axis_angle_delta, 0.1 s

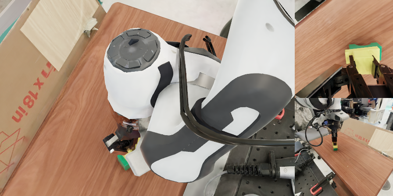R 507 81 64, 0 0 -100, 52 85 0, 29. Camera 356 350 863, 20 -41 -89, -90 -44 0

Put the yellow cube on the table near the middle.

position: 2.6 -2.1 2.0; rotation: -0.01 0.01 1.00 5.9; gripper: 0.0
